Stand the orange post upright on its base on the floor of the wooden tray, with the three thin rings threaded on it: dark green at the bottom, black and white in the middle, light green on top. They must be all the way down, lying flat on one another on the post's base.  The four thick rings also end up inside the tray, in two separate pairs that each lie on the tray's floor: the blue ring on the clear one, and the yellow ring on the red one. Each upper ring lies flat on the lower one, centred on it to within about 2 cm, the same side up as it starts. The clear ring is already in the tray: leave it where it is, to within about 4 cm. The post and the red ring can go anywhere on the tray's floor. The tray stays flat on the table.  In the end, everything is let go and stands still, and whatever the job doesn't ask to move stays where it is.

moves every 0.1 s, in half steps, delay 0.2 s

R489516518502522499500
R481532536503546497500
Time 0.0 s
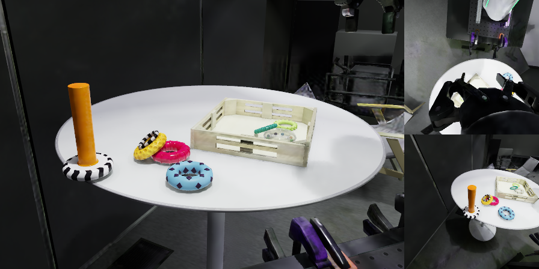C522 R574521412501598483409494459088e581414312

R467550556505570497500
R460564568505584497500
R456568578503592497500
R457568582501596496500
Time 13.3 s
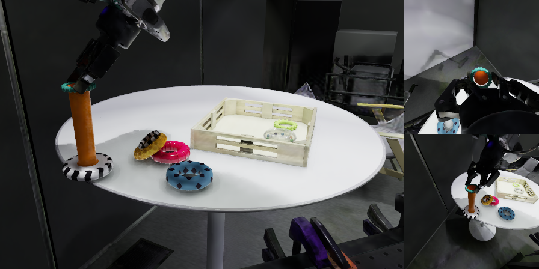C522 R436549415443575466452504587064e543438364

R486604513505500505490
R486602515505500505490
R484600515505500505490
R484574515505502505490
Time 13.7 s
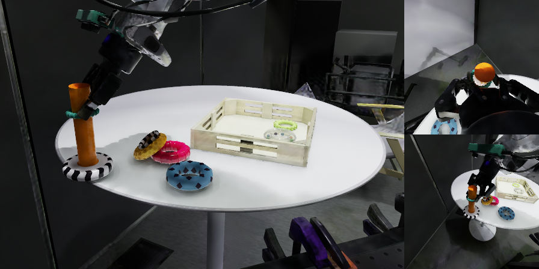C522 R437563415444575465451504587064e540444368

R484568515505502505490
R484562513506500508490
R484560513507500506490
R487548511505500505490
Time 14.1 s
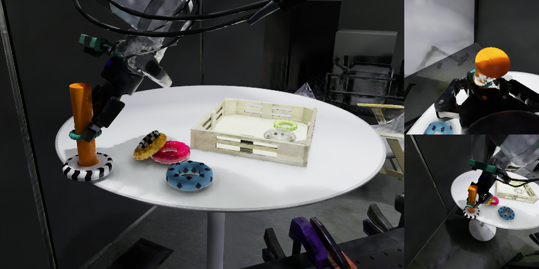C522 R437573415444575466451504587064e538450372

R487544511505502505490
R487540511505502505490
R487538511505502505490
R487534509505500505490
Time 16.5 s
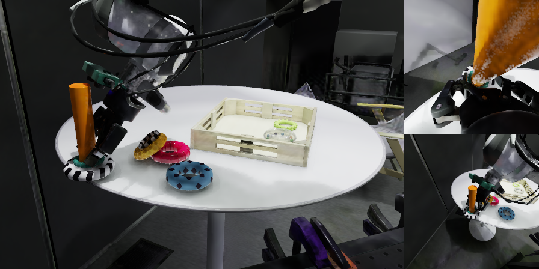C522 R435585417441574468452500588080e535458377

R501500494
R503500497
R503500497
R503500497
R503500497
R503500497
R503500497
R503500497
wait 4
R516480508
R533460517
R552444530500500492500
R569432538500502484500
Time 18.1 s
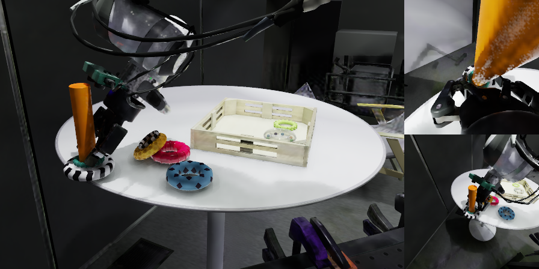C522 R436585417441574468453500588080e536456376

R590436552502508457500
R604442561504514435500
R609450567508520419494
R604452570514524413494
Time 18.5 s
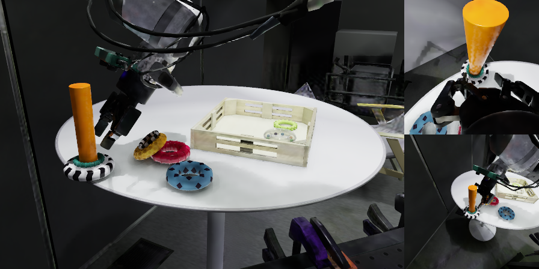C522 R447577426451582470455506589080e538451373

R588464568516526420495
R576478567516524428500
R549504550513518450500
R528526538508512467500
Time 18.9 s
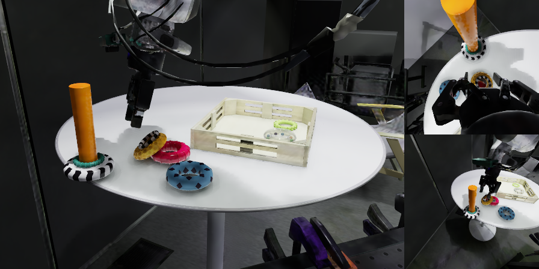C522 R464571435487597479470516594074e533447366

R510530527505508481500
R503526521503504488500
R497514520504502493500
R494504517504502493500
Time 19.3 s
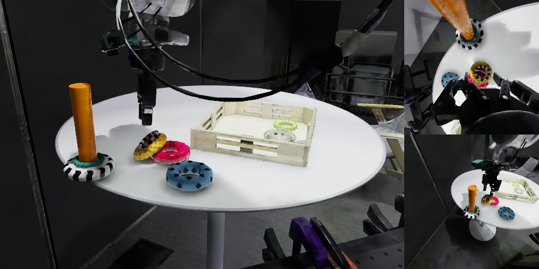C522 R467574437494598481474517595074e531448365

R492498516503502495500
R492498516503502495500
R493500513503500495500
R496504507
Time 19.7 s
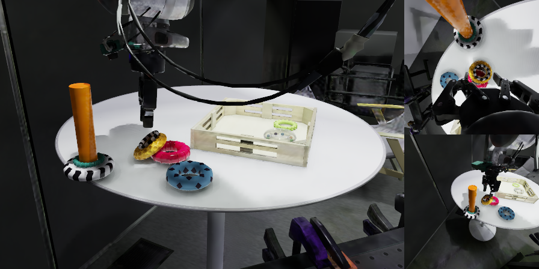C522 R467574438496598482475516596074e530449365

R497504503
hold
hold
hold
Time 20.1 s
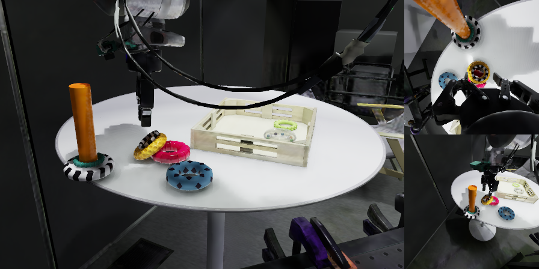C522 R466575439497598483475516596074e529450365

hold
hold
hold
hold
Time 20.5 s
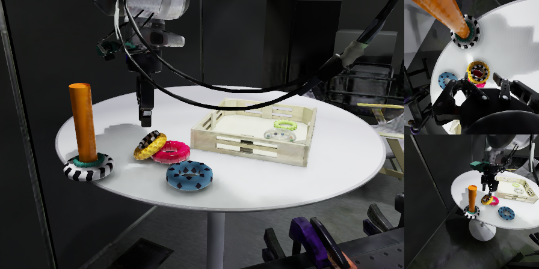C522 R466575439498599483476516596074e529451366

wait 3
R501514494497500505500
R500526492495500511500
R501534490493502513500
R498538491495500513500
R495538497497500512500
R492534498499500510500
R490532498499500510500
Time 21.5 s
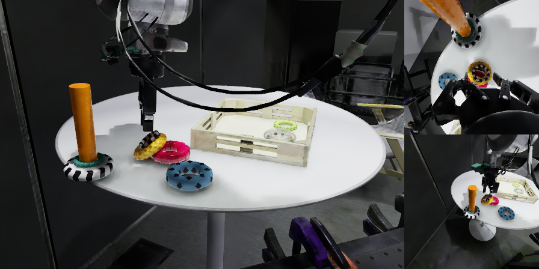C522 R467578438496598480476518595074e529452367

R488524499499500510500
R490524499499500510500
R491524502499500510500
R491524502501500511500
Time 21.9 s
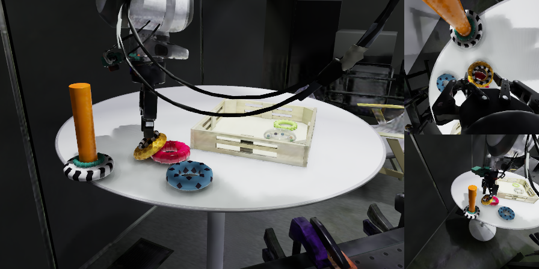C522 R467581438495598479476519595074e528453368

R491520504502500509500
R489516501502500509500
R489512501500500508500
R489510501500500508500
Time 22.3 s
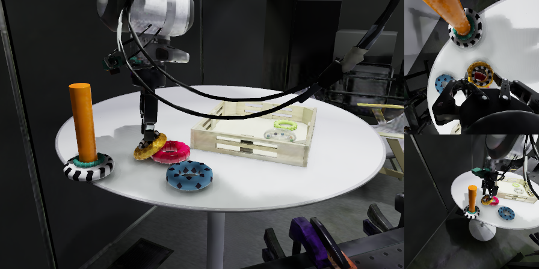C522 R467583438495598480476519595074e528454368

R491510502500500508500
R491510502500500508500
R493510502500500506500
R498508501
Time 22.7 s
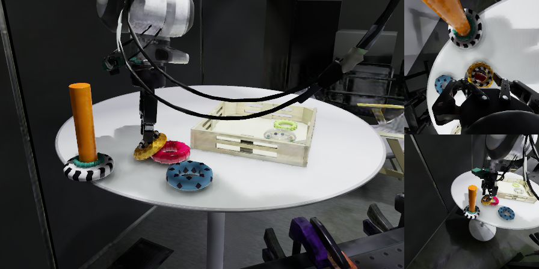C522 R466583438493598480476518595074e528454368

R498504500
hold
hold
hold
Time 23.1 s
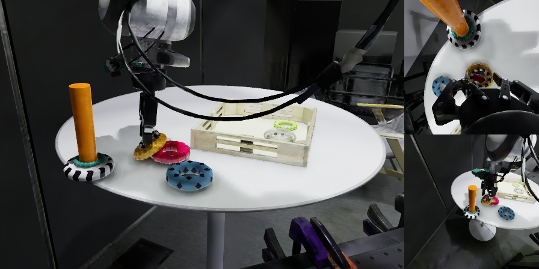C522 R466584438492598480476518595074e528455369

hold
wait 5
R502498499500500500460
R502498499500500500460
R502498499500500500460
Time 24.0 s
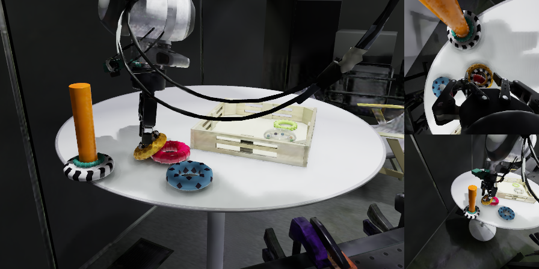C522 R466584438491598480475518595072e528455369

R502496499500500500460
R502498499500500500460
R502498499500500500460
R502498500500500500460
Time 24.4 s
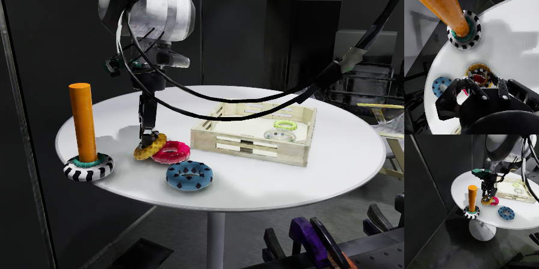C522 R466584438492598480475518595059e528455369

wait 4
R500486500
R500474500
R499462498500496502490
R499454496497492503490
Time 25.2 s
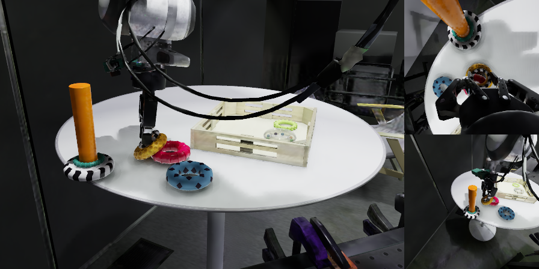C522 R466583438491598480475517595059e529453368

R496430484490480508490
R492406475482468514490
R482376466478454523490
R472352464474444531490
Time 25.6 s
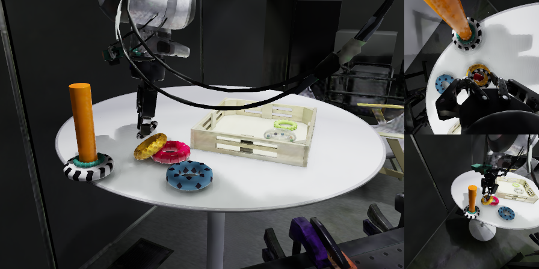C522 R465573436489596476465519592059e532449367

R462340462472438538490
R454338462473436543490
R438354453474436545490
R425370446476436547490
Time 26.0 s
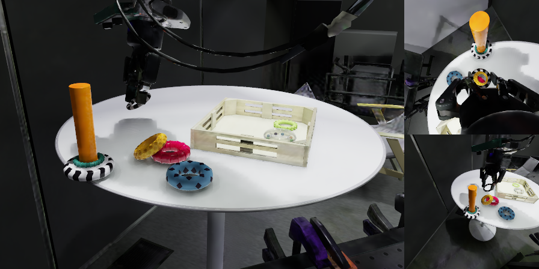C522 R461553431482591462439520577059e537444367

R405412435479442544490
R394448430479448542490
R401492442483460533490
R414526456485470525490
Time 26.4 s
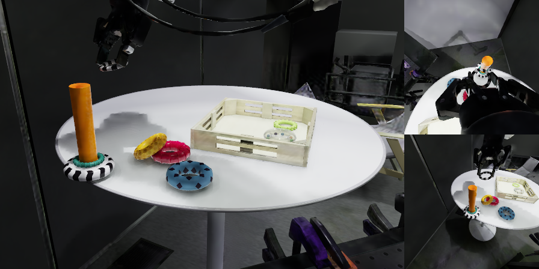C522 R449534420475581447415509553059e539444368

R443546480490482516490
R466552498492490508490
R479538509495494503490
R484524515
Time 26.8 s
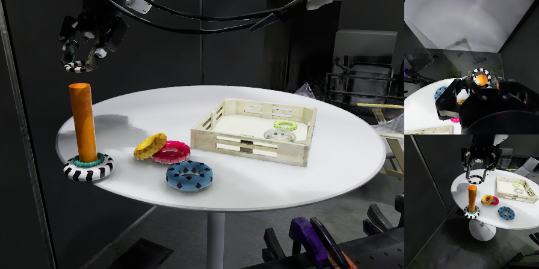C522 R440537412474575440409501541059e536448370

R486512515
R487506511
R489506510
R492506508
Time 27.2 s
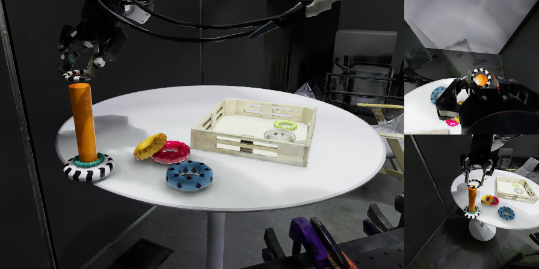C522 R439540413474575439408500540059e535452372

R494504509
R494500507
R497498505
R500496502
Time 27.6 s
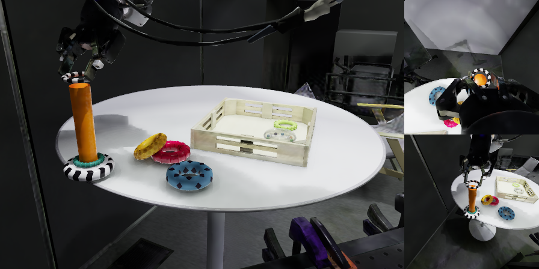C522 R438541414474574438408501539059e534453373

hold
R504500499
R506502500
R506502500
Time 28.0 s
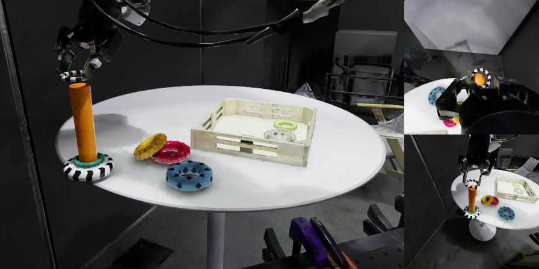C522 R437540414474574438408501540059e534454373

R504500499
R504500499
R504500499
hold
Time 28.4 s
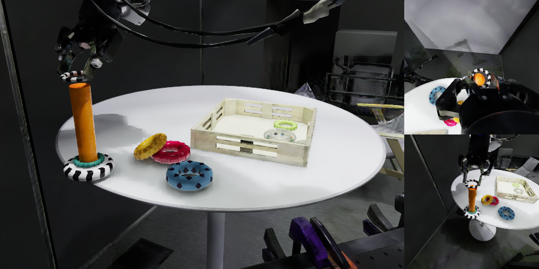C522 R438541414475574438408502540059e534454373

hold
R505504497
R507510498
R507516498
R506524500
R504528501
R499532504
R496548507
R491562510
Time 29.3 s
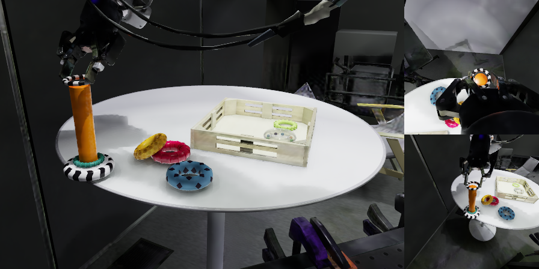C522 R439543413476574437408503540059e534455374

R489578512
R489590512
R489596510
R489598510
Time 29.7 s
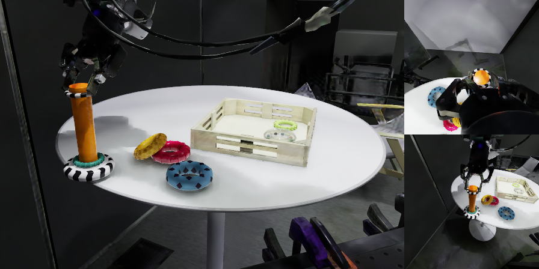C522 R439551414475574437409504541059e533458375

R489596510503498505490
R489594512503498505490
R488568514505498505490
R488562516505498505490
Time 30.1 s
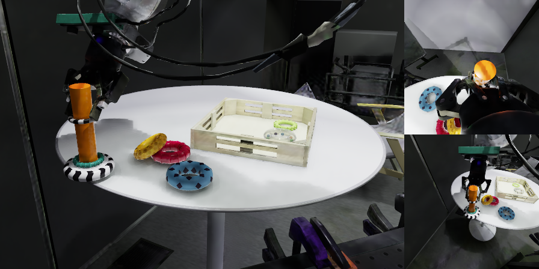C522 R439566413476573437409505541058e531464377

R488556516505498505490
R488554516505498505490
R488544516505498505490
R488542514505498505490
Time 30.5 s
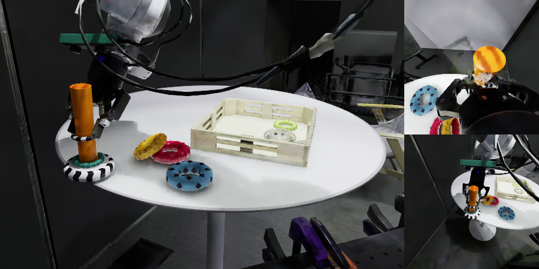C522 R439572413475573437409505541058e530468378

R488538514505498503490
R488536514505498503490
R488534514505498503490
R488532514507498506490
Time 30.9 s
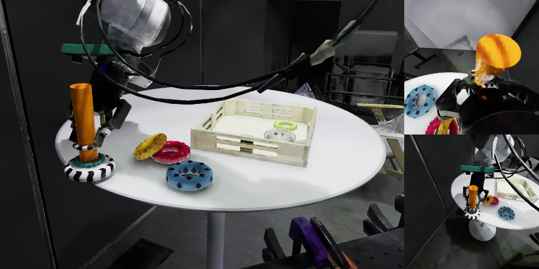C522 R439576413475573436409505541058e529471379

R491532512507498506490
R493532511505498505490
R494530509505498505490
R493524511505498505490
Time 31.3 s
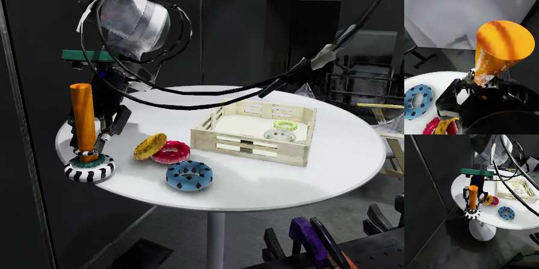C522 R439579413475573437409505541058e529472379

R491518510505498505490
R491514510505498505516
R491512512505498503516
R491512512505498503516
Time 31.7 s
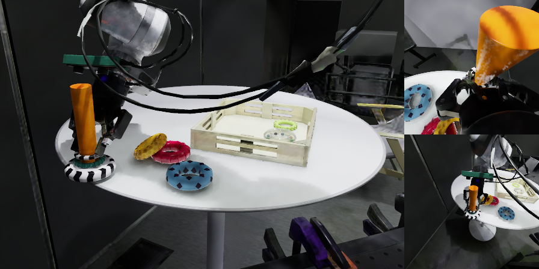C522 R439580413475573437409504541061e529473380

R491510510503498503510
R492508506
R495506505
R497502503
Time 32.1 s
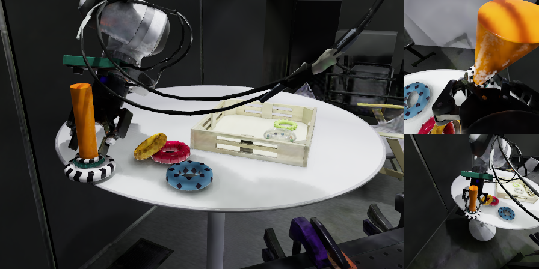C522 R439582414475574438408502540074e528474380

hold
hold
hold
R501498496
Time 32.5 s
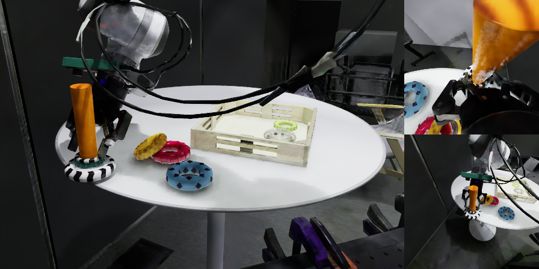C522 R438582415475574438408502540074e528475380

R501498496
R501498496
R501498496
R501498496
R501498496
R501498496
R501498496
R503498497
R503498497
R503498497
R503498497
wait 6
R510476519
R518456535502500500500
R536442552507492504500
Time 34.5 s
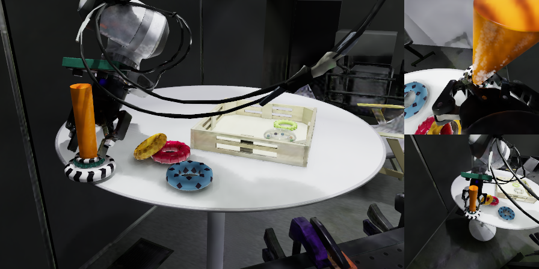C522 R438582415475574438408502540074e528474380

R549436566515484506500
R582446576529460509500
R611458582542442513500
R632470581548426512506
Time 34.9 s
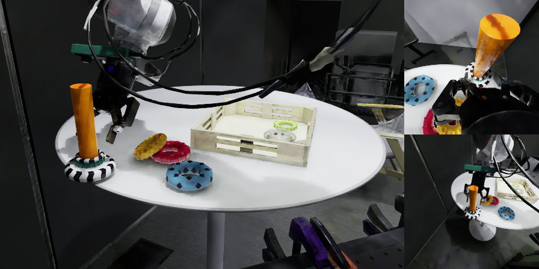C522 R445574423476577441406498535074e531470380

R645476578549418510506
R650484577549412510505
R648490574548408508500
R648498574542404506500
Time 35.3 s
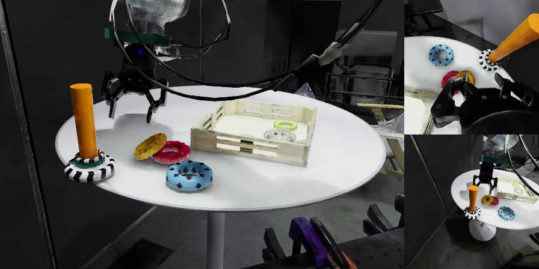C522 R467570438493589456401488491080e536461379

R649504573538402503500
R646508574535400501500
R646510576532398498500
R642510575529398493500
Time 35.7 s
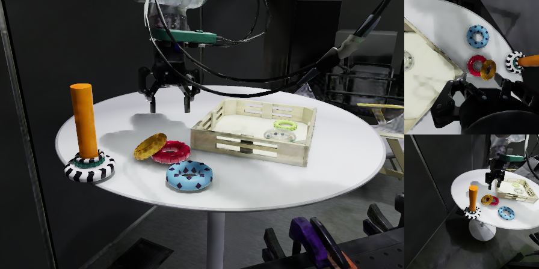C522 R487571448507595471413492451080e540454377

R640508574525396490500
R636506573522396485500
R632504573519396480500
R628502572515398475500
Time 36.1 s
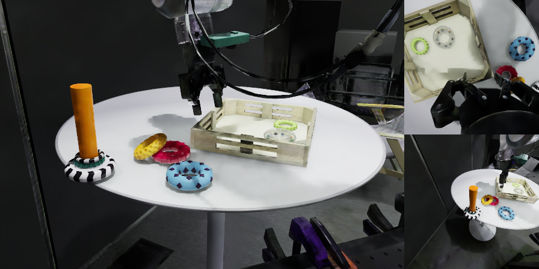C522 R510573460523597490446504416080e545449376

R624502572512398470500
R620504572507400465500
R618506573503400462500
R614508572501404457500
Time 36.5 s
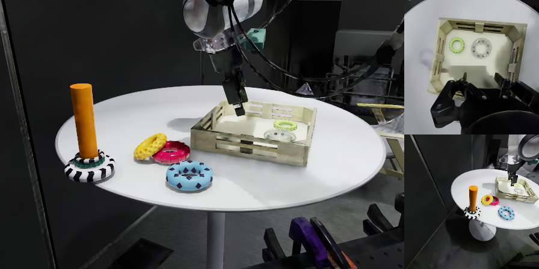C522 R535575473540591512498514401080e548447376

R610512573497406454500
R593520567494418457500
R573532562494426459500
R537544549493446469500
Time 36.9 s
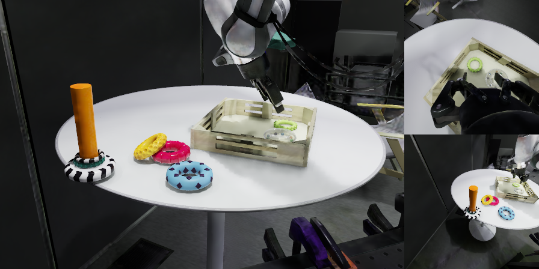C522 R554575482551581529537509407080e550447377

R510552535495460480500
R483542527497472489500
R469528525499478496500
R465516526500482498500
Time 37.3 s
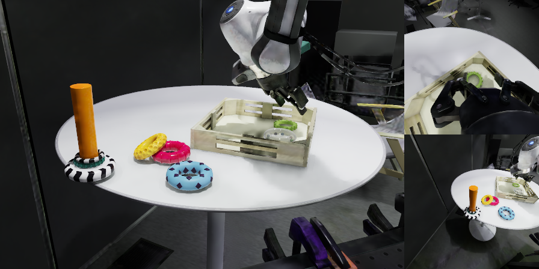C522 R564580485556575535553500415080e550450379

R465510526502484500500
R465510526502486500500
R467512525502486500500
R472512520502490500500
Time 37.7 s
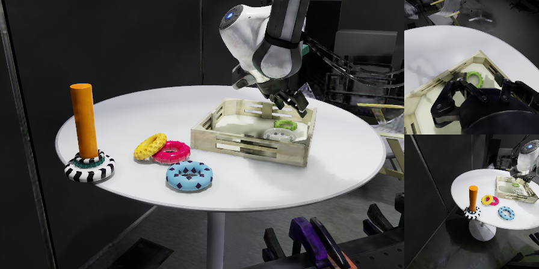C522 R563580486556574537555499417080e549452380

R481510512500492500500
R490508508
R497502503
hold
